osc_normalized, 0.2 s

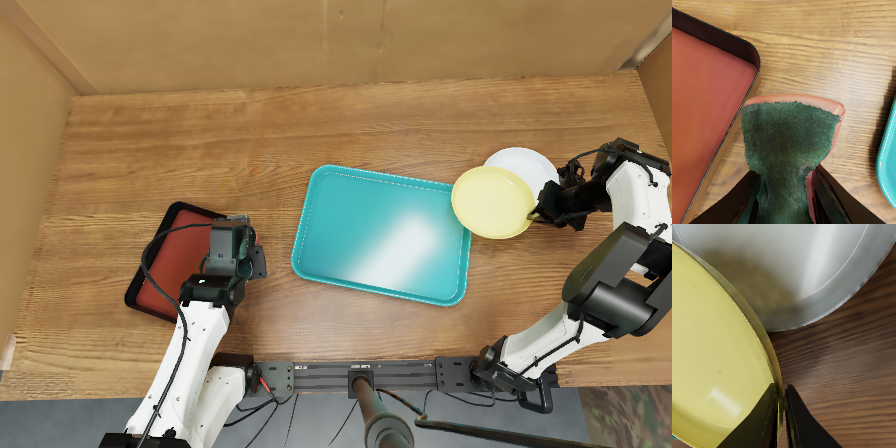R 322 -384 85, 8 30 -95, -48 -83 -30, 3. L 253 248 93, 49 9 -87, 11 -99 -4, 30. Camera 35 26 891, 33 3 -94, -2 -100 -4

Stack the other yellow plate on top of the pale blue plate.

[0.053, -0.077, -0.004, 0.000, 0.009, -0.109, 1.00, 0.006, 0.163, 0.000, 0.004, 0.000, 0.038, 0.43]
